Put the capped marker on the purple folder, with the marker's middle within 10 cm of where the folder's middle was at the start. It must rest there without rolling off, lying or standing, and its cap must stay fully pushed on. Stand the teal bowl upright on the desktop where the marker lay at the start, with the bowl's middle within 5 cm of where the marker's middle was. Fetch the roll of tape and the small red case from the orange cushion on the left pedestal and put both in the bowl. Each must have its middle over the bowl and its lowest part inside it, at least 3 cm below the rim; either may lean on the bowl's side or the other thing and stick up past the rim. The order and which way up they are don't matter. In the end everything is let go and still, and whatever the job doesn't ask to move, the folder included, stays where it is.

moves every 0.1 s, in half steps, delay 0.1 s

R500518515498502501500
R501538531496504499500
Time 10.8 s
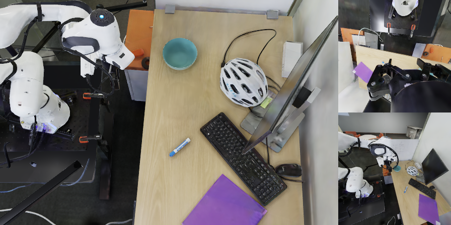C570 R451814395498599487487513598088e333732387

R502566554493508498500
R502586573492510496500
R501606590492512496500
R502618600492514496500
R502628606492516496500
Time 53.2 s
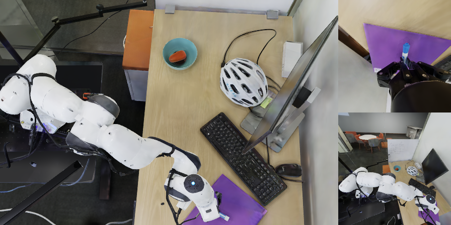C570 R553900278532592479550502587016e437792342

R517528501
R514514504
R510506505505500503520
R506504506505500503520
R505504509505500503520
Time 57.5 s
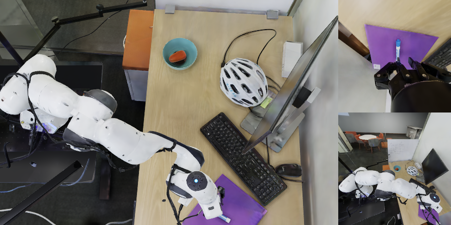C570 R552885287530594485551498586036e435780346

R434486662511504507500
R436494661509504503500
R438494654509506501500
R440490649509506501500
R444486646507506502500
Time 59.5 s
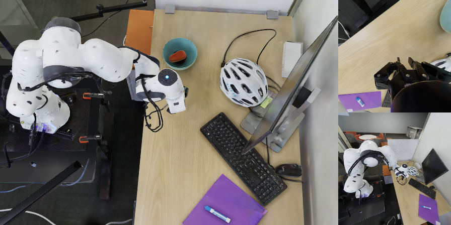C570 R513883398515599507555486582036e420741384

R478484650510506497500
R479484652510506499500
R479484652510506499500
R481484651512506498500
R484484640510506499500
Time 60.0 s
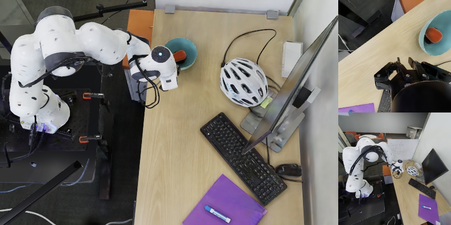C570 R504883428512599512557484580036e417739394

R487484630510506497500
R493486611510506497500
R499486597510506497500
R511486568507504496500
R522488543505504494500
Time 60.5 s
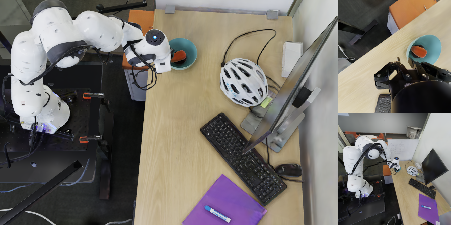C570 R497882446510598515558482579036e416739399

R527488527505504494500
R530488522505504494500
R532488521505504494500
R531488519505504494500
R527490519505504494500
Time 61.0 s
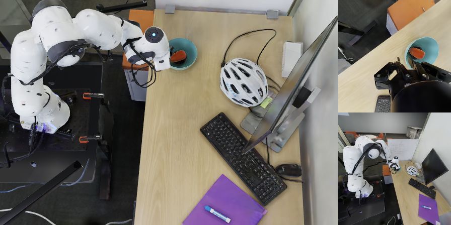C570 R498881448511598516559481579036e416739400

R518496515
R508504512
R503508510
R502510506
R501508504
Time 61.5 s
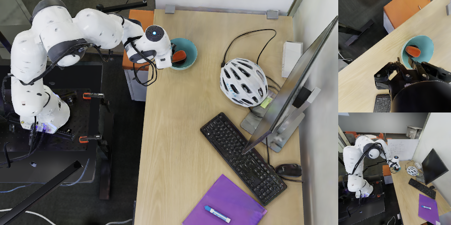C570 R500880449513598517559478578036e416739400

R500506500
R500502500
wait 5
R503516503
R504534507
R507550510
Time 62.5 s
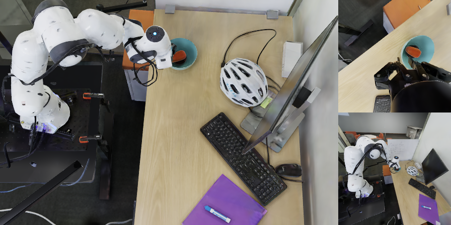C570 R501881450513598517559478577036e418740401

R512562511
R516568510
R517568507
R516562505
R516554505
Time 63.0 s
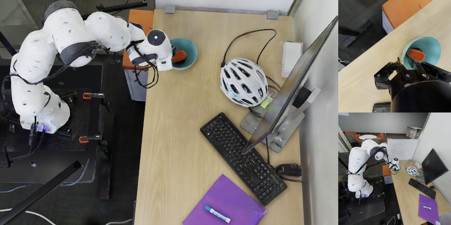C570 R501891453512598518560478577036e424746403

R515536501
R512520498
R511508494
R508502493
R506502492
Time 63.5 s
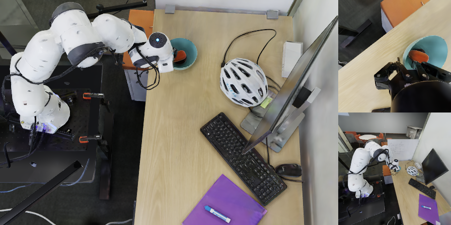C570 R502896454512597519560478577036e427750405

R504502492
R502502493
R503502495
hold
hold
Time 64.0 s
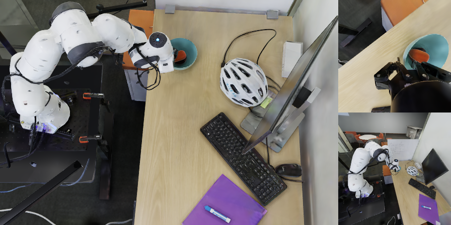C570 R503897453513598517559478577036e427750405

hold
hold
hold
R501500502500500500464
R501500502500500500464
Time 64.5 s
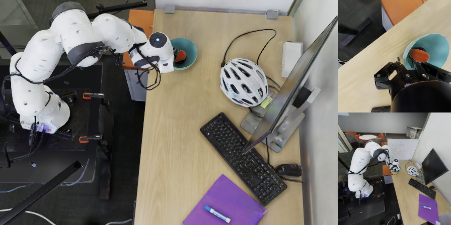C570 R503897453513598517559478578035e427750405

R500500500500500500466
R500500500500500500476
R500500500498500501486
R500500500500500500495
R500500500500500500495
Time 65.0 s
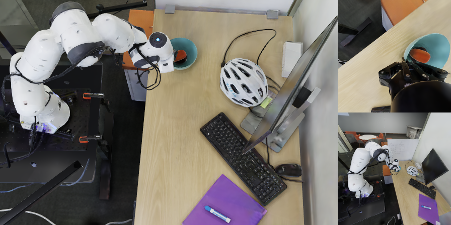C570 R503897453513598517559478578005e427750405

R498500501500500500495
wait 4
R498478488
R499454477
R498432446
R497410417
R488418378
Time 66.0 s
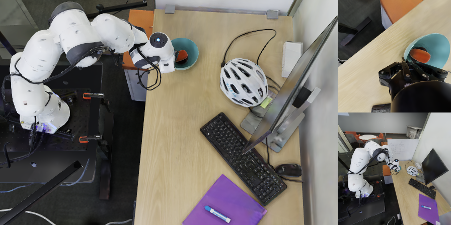C570 R505893449514598517560478577005e426748402

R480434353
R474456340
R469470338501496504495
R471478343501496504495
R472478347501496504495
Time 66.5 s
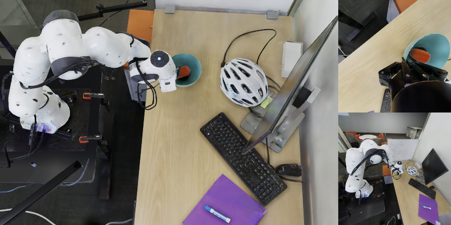C570 R506888419514598516561479577005e421742388

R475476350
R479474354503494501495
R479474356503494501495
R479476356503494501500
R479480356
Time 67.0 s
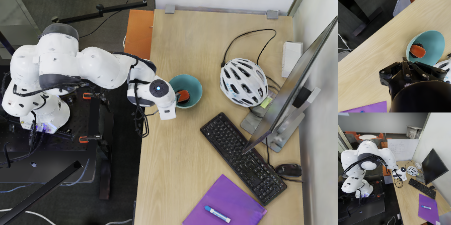C570 R505887388514598515561479577000e418740376

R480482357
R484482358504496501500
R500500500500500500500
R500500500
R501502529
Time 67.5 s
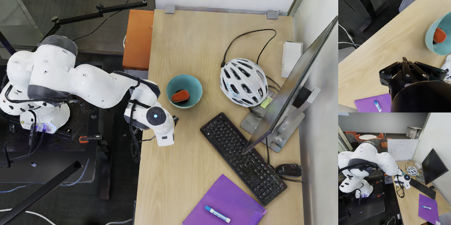C570 R504887369513598515561480577000e415740368

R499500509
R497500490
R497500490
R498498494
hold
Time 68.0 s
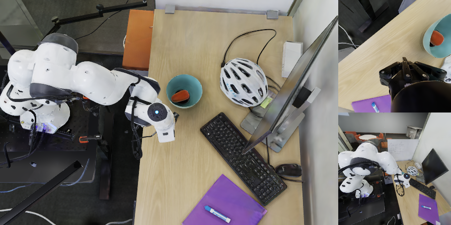C570 R504887370513598514561481577000e416740369

hold
hold
R499480504502500499514
R499460511502498499506
R501454542502498499512
R500452571
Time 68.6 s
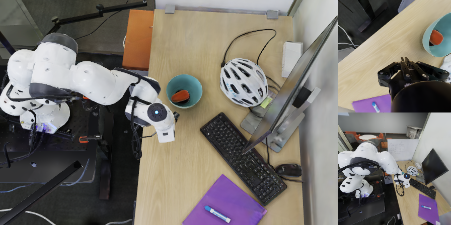C570 R505885371514598515561480577007e416739370

R495464604503496503517
R491474624503498503510
R488482621504500505516
R489486611503500503507
R490488587501502504510
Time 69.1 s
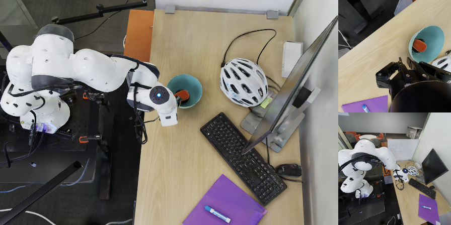C570 R506882391514598517558478578032e415738376

R493488569
R492488542501502502505
R494488521
R495488504
R496488501
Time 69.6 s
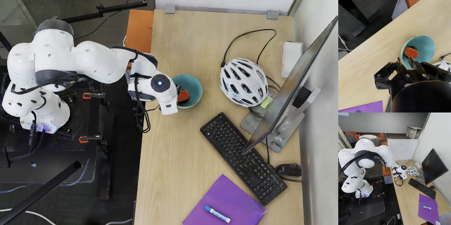C570 R506882399513598518558478578036e416738380

R496488501
R496490501
R494492502
R492496501
R490498503
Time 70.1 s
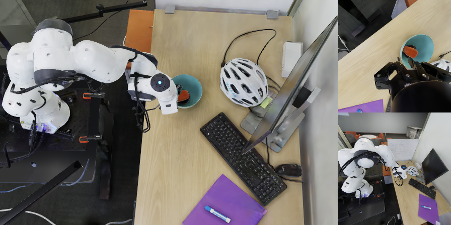C570 R506880399514597518559478577036e415737380

R492500502
R495500504
hold
hold
hold
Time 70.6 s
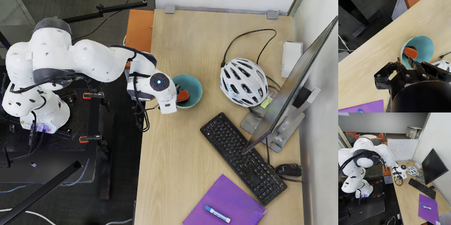C570 R505880400513598518559478578036e415737380

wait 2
R505520503
R508538506498500501500
R511556509
R516570510
R524578509
R530582507
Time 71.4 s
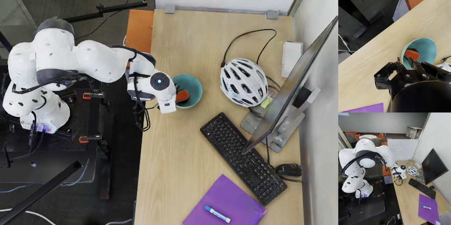C570 R504886401511598517559480578036e418739380

R531576505
R533570504
R530552501
R527538498
R524526497
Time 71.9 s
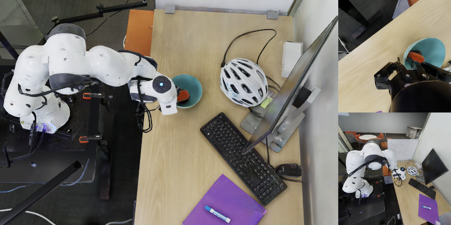C570 R505894403510598517559480578036e424744380

R522520495
R520518496
R520520496
R516518497
R510516499
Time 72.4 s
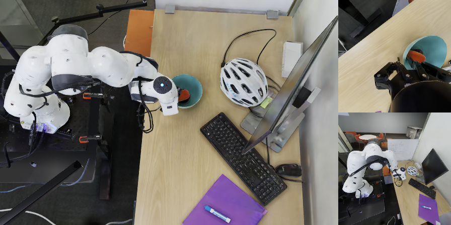C570 R507895403512598517559479578036e426746380

R506510498
R500508500
hold
hold
R500492500
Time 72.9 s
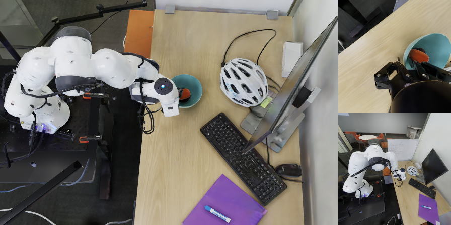C570 R508898402512598517559479578036e428748380

R500492500
R497494499
R496494499
R496494499
R496494499
R496494499
R496494499
R496494499
R494496500
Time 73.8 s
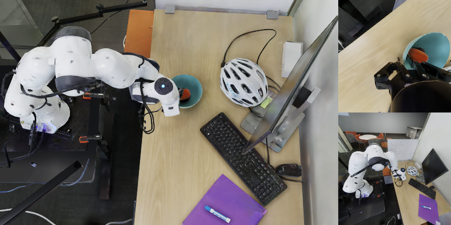C570 R509897402513598517559479578036e428748380

R494498500
R494500500
R494500500
hold
hold
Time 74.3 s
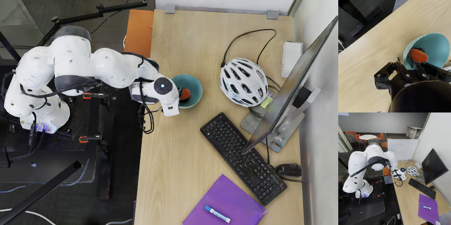C570 R508897402513598517559479578036e427747380

hold
hold
hold
R500500500500500500464
R500500500500500500464
R500500500500500500466
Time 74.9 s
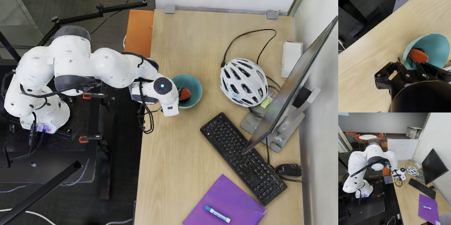C570 R508897402513598517559479578029e427747380

R500500500500500500476
R500500500500500500486
R500500500500500500495
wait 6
R499480492
R499460484
R499444463
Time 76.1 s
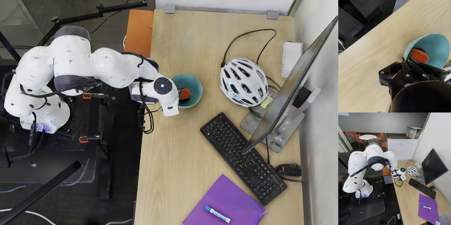C570 R508896402512598517559479578004e426746380

R497434444
R494446422
R492464408
R489480401
R491492400
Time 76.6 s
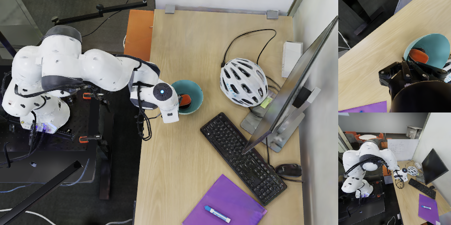C570 R507888387512598515560481578004e420741375

R492496402
R495494405
R499494406
R501492405
R506492406
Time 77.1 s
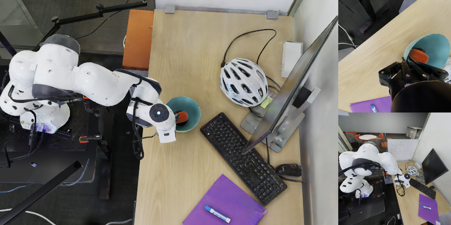C570 R504889368511598515560481578004e417741368

R509492403
R511494402
R513496402
R513510410
R516524419
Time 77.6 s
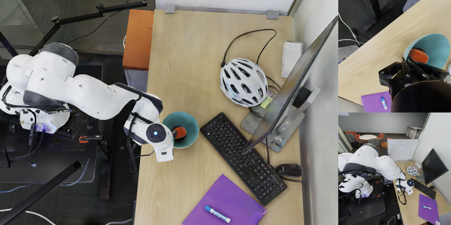C570 R501887347511598515560481578004e415742361

R518544438
R521558453
R523562467
R526560475
R527544481
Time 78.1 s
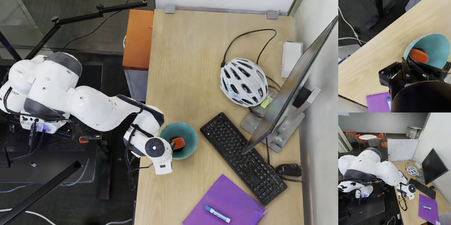C570 R500892340510598516560481578004e416745356

R528530483500500494496
R527518485500500494496
R527514485499500492496
R525512488499500492496
R524512488500500494496
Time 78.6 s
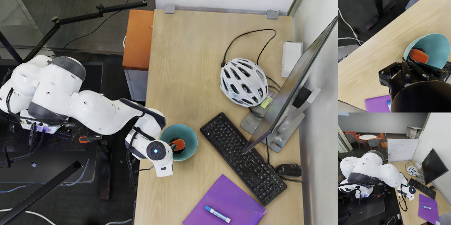C570 R501895339510598517560481578004e418748354

R520512491
R515510493
R510508497
R504502499
hold
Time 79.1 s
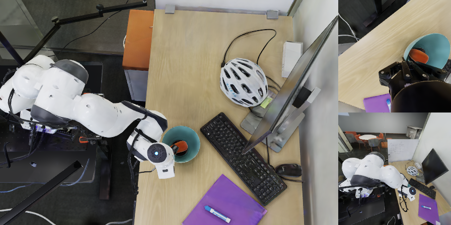C570 R503897337513598517560479578004e419749353

R497500503
R497500503
R497500503500500500525
R497500503500500500524
R497500503500500500523
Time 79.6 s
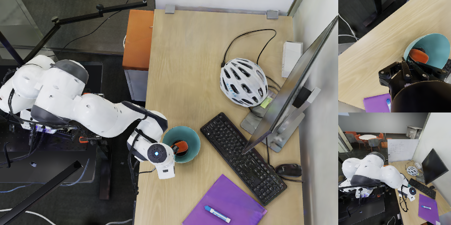C570 R504897337513598517560479578014e419750353

R497500503500500500514
R497500503
R497500503
R496500501
R496500501
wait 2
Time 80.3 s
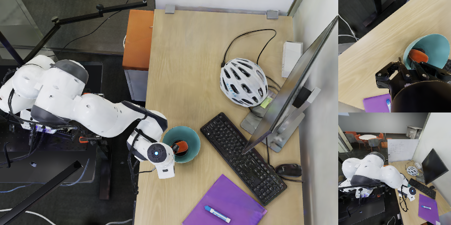C570 R503897337513598517560479578028e419749353

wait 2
R497478497
R494460494
R490432488
R481410487
R468388491501498502515
R456376495501498504515
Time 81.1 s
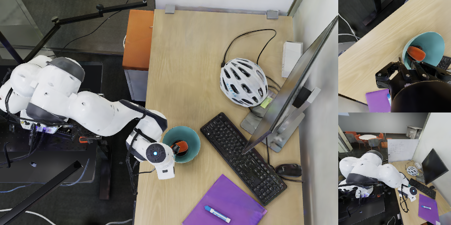C570 R504889335515598516560478577030e415745355

R448378500501498504523
R444386503499498504513
R447404506499498504517
R452418509501498504511
R463444510501498504507
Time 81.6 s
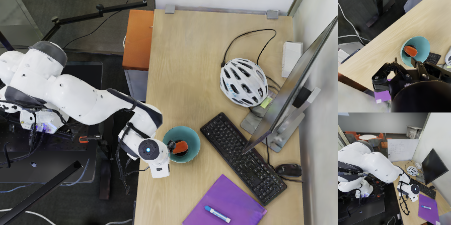C570 R498870333515598516560479577059e405735362

R473466508
R481482506
R485490507
R487490506
R491490505
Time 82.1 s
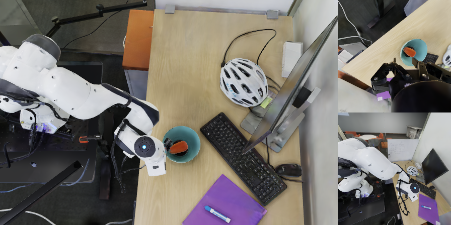C570 R496867334514598515560479577060e401733365

R492488502
R494490502
R496492501
hold
hold
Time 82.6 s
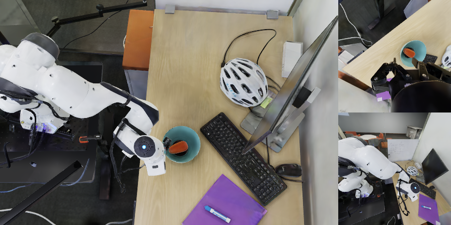C570 R495866334513598516560479578060e400732366

hold
hold
hold
hold
hold
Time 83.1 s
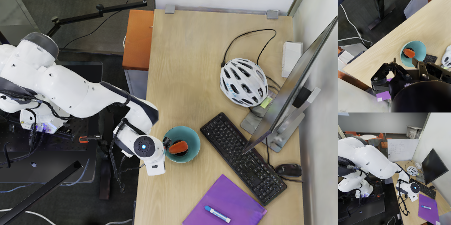C570 R494866335513598516560479578060e400732366

hold
hold
hold
hold
hold
